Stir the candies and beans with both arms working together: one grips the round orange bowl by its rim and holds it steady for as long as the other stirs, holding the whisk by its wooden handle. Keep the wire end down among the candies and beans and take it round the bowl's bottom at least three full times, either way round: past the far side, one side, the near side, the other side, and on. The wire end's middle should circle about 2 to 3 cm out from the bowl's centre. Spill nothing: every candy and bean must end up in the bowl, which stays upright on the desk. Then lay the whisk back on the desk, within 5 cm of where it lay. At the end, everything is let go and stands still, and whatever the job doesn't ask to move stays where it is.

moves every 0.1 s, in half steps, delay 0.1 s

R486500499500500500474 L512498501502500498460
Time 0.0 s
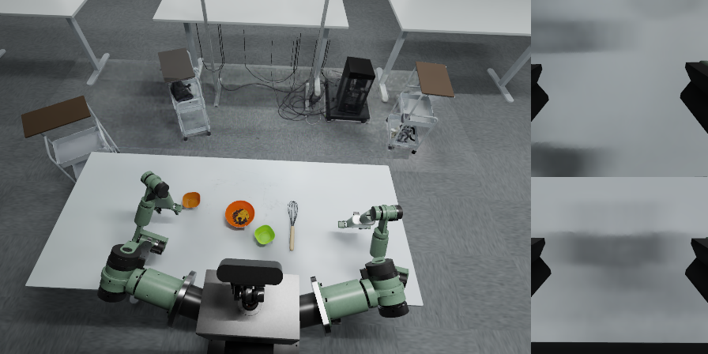C556 R610825394501597525600500496077e625806333 L382820407498600502600502495076e364797363

R470500497498500500474 L530496505504500496460
R440502497498500500483 L556494507506498492469
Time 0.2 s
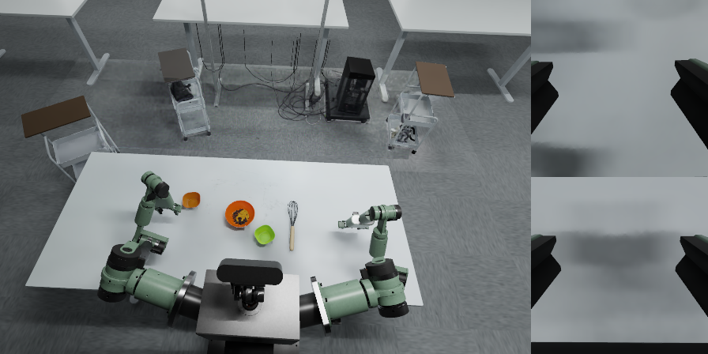C556 R608825394502597525600499496059e624806334 L383820407499600503600502495058e365797364

R416502498 L579492510507498488488e522500509
R390500497496500500505e440500537 L603492513507500484500e531500511
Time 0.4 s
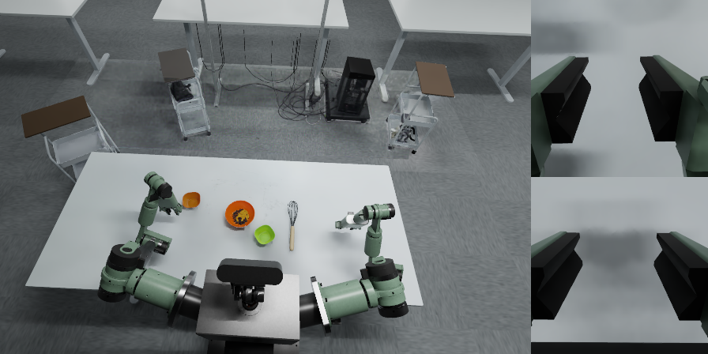C556 R598825393502597524600499495049e617807337 L392820408503600505600497496032e369797365

R370500494e424498543 L619492517509500484500
R366500496496498502500 L631492518511500481500
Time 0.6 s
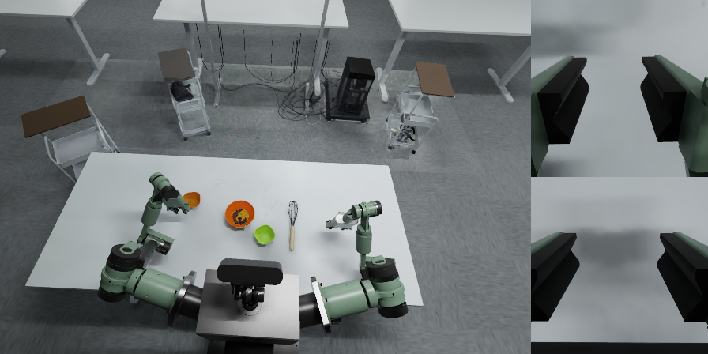C556 R585825393502597522600499494050e609807342 L404819410508599508600492497034e375798365

R362502496496500502500 L633494516511500479500
R364500496496502500500 L631496514511498481500
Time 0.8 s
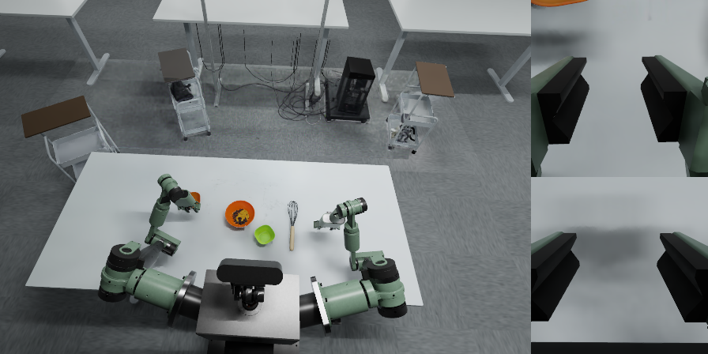C556 R570825393502598521600500493050e598806345 L418819412515598512599485496034e382799365

R364500494 L629498516511498481500e550508490
R382500493496500502500 L609500513509500484500e534508488
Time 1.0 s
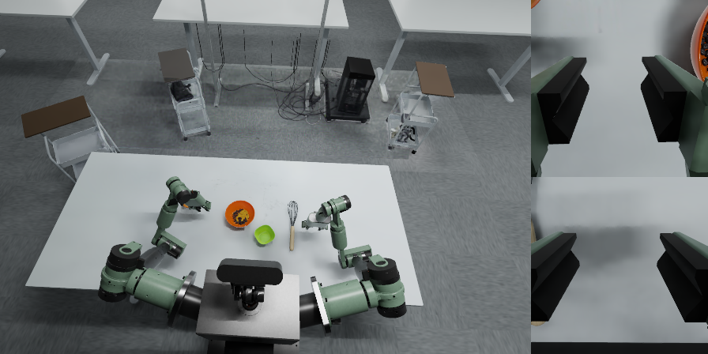C556 R560826392502598519600499492050e590806346 L429818413520597516598481496034e387800365

R400500494 L589502510507500486500
R432500497 L562502505504498490500
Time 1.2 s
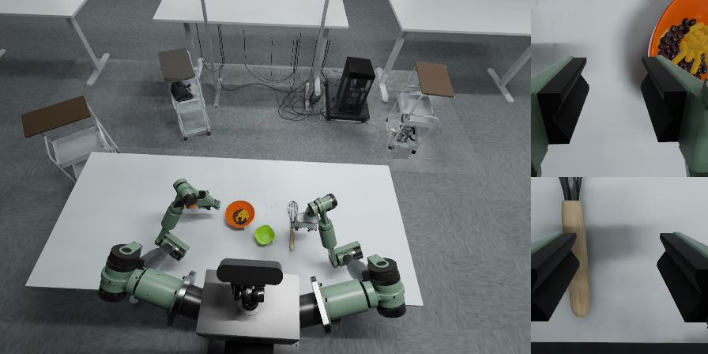C556 R546826392502598517600499491050e579804347 L441818416526594520597474495034e391800363

R456500496e480490511 L540500502502500494500
R480500497e496494510 L522498501
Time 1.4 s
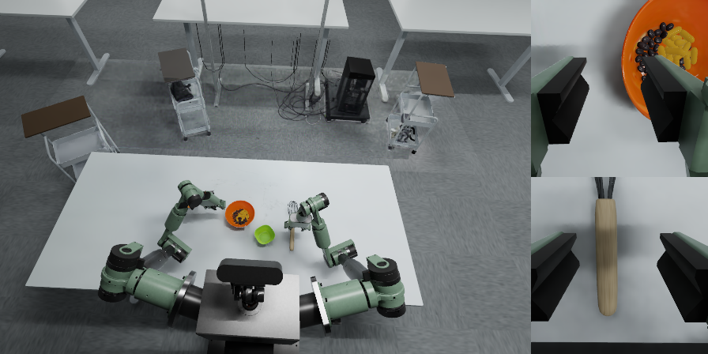C556 R541826391502598518600500492050e576803347 L445819416527594521596473496034e393801363

R496498498 L508498500e492500500
L504498500e490500500
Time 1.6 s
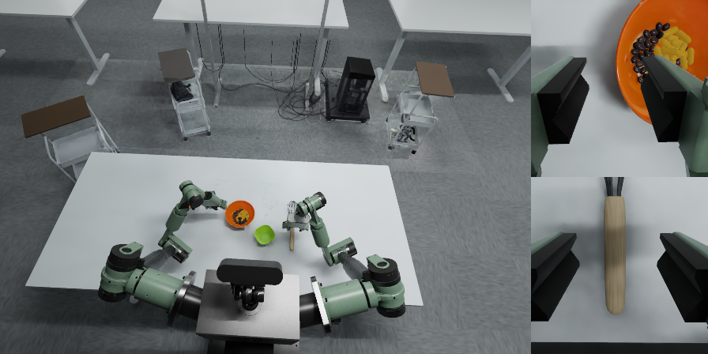C556 R540826391502598517600500492050e576803348 L446819416528594521596473495034e393801363

L502496500
L504496500
